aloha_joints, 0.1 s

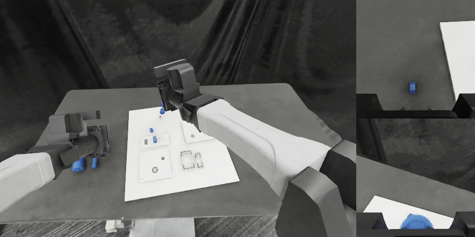R joints 25 124 101 -5 2 1, 556 6 134, 82 34 -46, 39 -92 0, 30. L joints 1 102 61 -8 0 -1, 424 259 34, 65 2 -76, 3 -100 1, 37. Camera 157 -11 544, 61 -2 -79, -6 -100 -2
[0.019, 1.780, 1.057, -0.137, -0.003, -0.014, 0.51, 0.441, 2.162, 1.769, -0.088, 0.040, 0.019, 0.40]

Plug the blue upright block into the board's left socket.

[0.022, 1.735, 1.058, -0.110, -0.001, -0.008, 0.51, 0.479, 2.309, 1.892, -0.127, 0.023, 0.004, 0.00]
